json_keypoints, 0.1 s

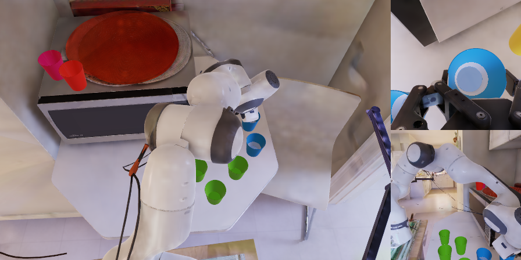R 620 -261 73, 24 43 -87, 87 -49 -1, 77. Camera -96 -73 1093, 54 -7 -84, -13 -99 0
{"arm": {"points": [591.2, -312.6, 177.4, 577.2, -236.6, 73.5, 661.9, -284.8, 72.5]}}

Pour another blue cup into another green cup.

{"arm": {"points": [593.7, -314.8, 173.7, 598.1, -248.6, 69.6, 648.1, -277.5, 69.4]}}
